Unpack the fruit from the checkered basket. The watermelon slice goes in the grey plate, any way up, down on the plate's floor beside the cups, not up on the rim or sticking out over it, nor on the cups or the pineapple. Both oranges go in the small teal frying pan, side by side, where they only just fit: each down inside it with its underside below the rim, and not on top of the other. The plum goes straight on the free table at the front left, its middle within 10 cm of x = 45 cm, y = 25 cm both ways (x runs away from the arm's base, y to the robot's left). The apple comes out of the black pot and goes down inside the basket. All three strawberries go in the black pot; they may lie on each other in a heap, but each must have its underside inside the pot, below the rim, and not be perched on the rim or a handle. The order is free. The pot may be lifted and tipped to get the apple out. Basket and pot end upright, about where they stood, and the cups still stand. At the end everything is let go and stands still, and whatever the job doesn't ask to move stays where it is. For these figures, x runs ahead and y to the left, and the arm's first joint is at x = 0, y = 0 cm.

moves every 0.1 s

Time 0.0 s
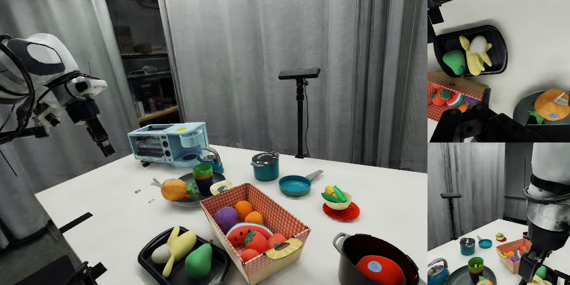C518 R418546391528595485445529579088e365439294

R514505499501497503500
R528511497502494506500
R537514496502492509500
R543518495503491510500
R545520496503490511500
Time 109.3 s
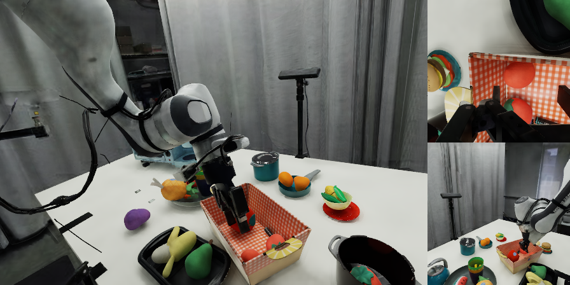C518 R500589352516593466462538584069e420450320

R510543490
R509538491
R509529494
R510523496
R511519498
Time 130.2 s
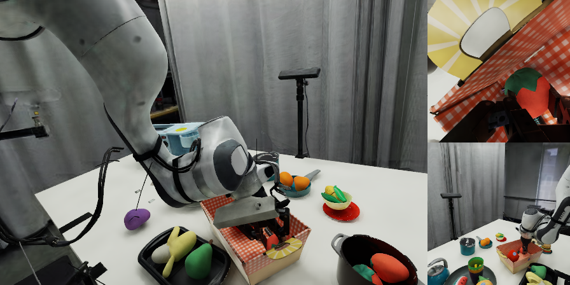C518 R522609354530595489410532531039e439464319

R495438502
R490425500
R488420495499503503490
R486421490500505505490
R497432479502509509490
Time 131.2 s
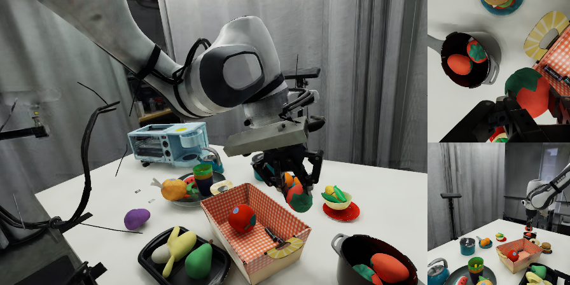C518 R534569344522597490418524552039e424449308

R530498480506510511490
R530500482506509511490
R533502482506509511490
R534503482506509510490
R532504484507509510490
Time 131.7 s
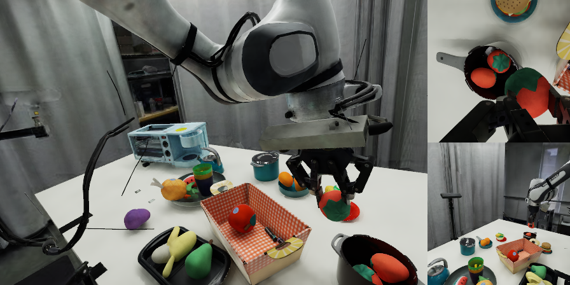C518 R547567333511599492426514566038e434455305

R524504490506506508490
R519507493506505507490
R515508496505504507490
R512509497505503507490
R510508498505503506490
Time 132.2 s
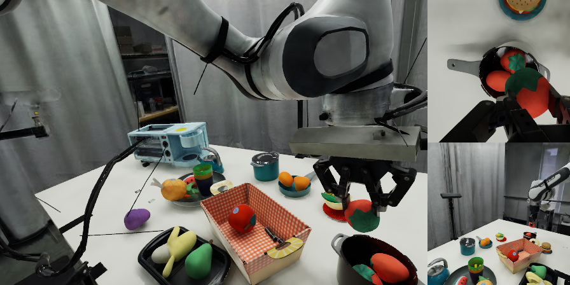C518 R554570328506600495431508572038e441461303

R508506498505503506490
R506505499504502506490
R505503500504502505490
R504503500504502505490
R503503500504502505490
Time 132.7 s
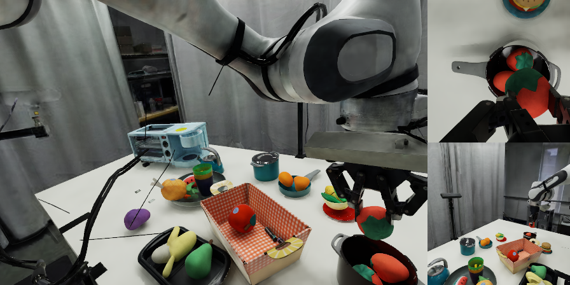C518 R558572325504600496434505575038e445466302

R502503501504501505490
R500502503504501504490
R498500504504500504490
R496499505504500504490
R495499505503500504490
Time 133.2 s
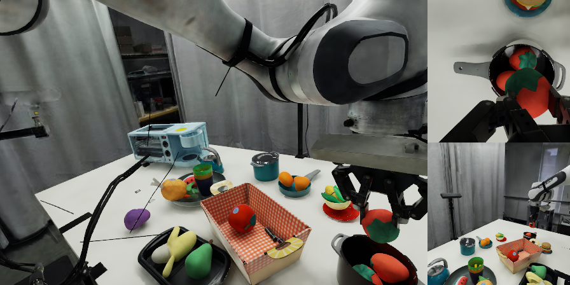C518 R559573324502600497435504576038e446468302

R495499505503500504490
R496499504503499503490
R498499503502498502490
R499500502
hold
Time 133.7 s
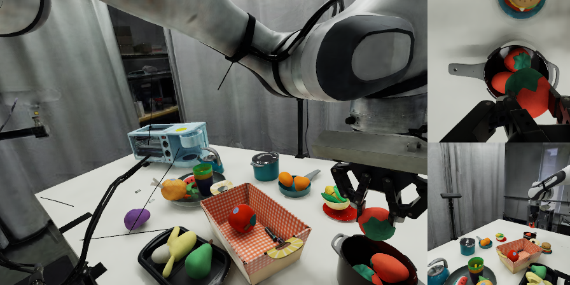C518 R558572325499600499435500576038e447468302

hold
hold
hold
hold
hold
R497514498
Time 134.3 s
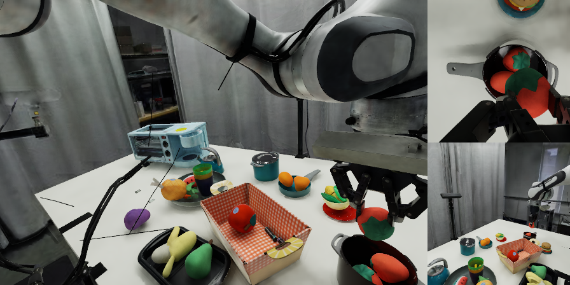C518 R558573326499600500434500576038e447469302

R494529497
R493531497
R494537497
R496536497
R497532497
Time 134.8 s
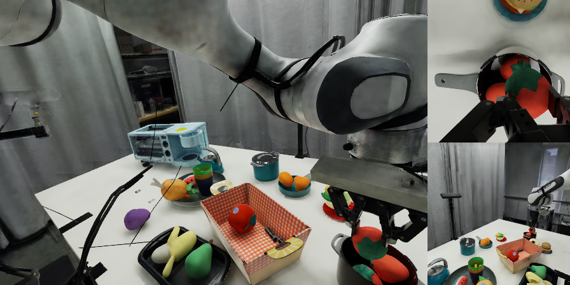C518 R556583325497600500435498576038e449471302

R498527497499500497490
R499522497499500497490
R500518496499500497490
R500515496498500497490
R500513495498500497490
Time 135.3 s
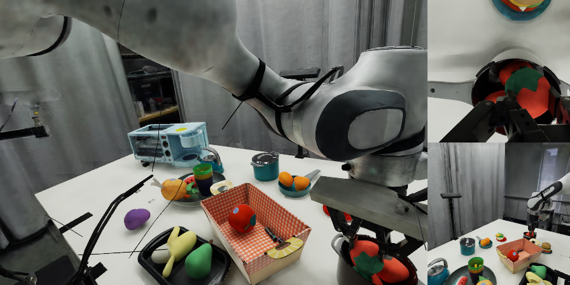C518 R556592326497600501435497576038e452475301

R500510496498500497490
R500509495498500497490
R500510495498500497490
R500509495498500497490
R500508495498500497490
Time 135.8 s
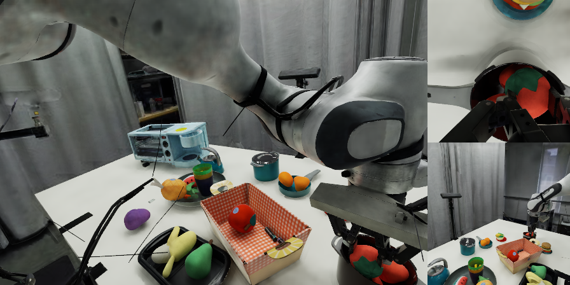C518 R556594326497600502435497576038e452476301

R500507495498500497490
R500505495498500497490
R500504495497500497490
R500503495497500497490
R500503495497500497490
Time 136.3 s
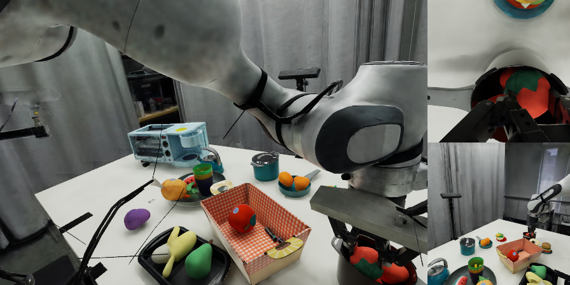C518 R556596326498600502435497576038e453476301

R499502495497500498516
R498500495498500499516
R498499497498501499516
R498497499499501499510
R498496500
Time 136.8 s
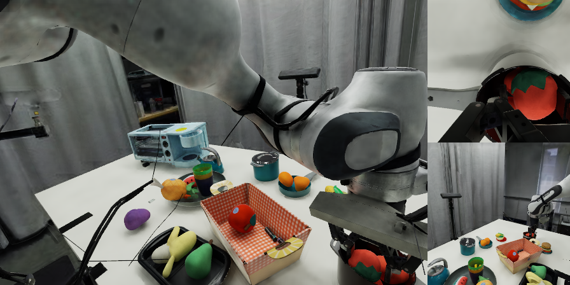C518 R556597324500600500435500576054e453476301

R498496501
R498496500
R499498500
hold
hold
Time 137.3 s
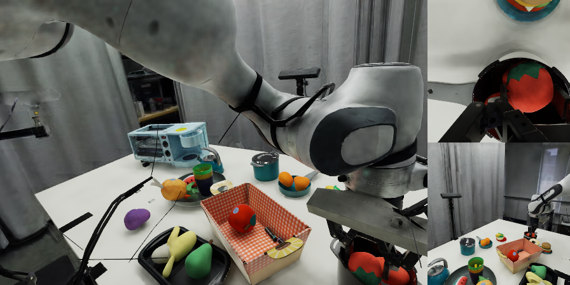C518 R556596325500600500435500576054e451474302

hold
R500486500
R501470500
R500451500500500501505
R497439500500499502505
R490433500500499502515
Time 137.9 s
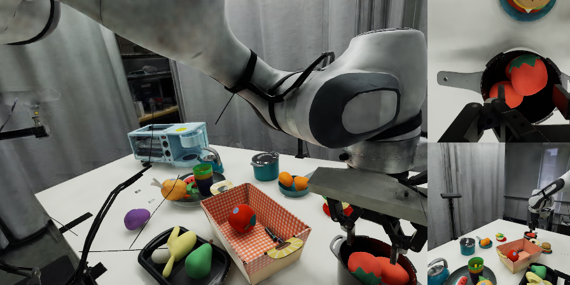C518 R557583324502600498435502576060e448469302

R485433501501498502511
R476437502502497502520
R468441501503497503512
R460445500503496503517
R456446499503495503508
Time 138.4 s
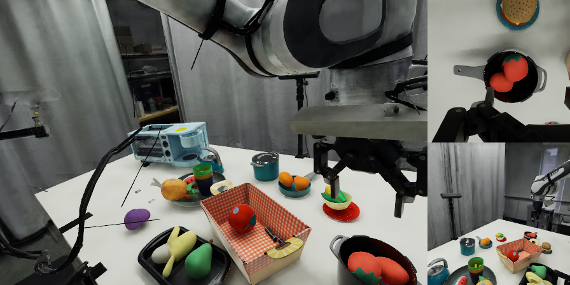C518 R550560323502600497434504575085e437458301

R452448498503495503506
R450449498504495503500
R461465500504496503500
R473480501503496502500
R485494503503496502500
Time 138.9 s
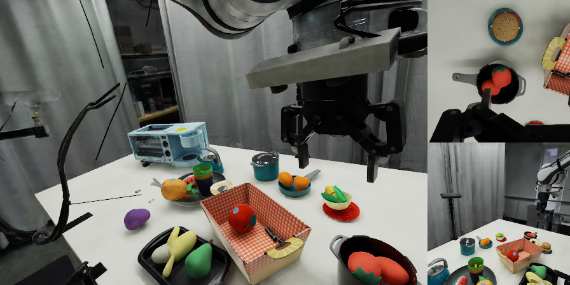C518 R538544321502600497433504574088e423448300

R492501505503497503500
R497503505504497503500
R499501506504497502500
R500500505503498502500
R501500503
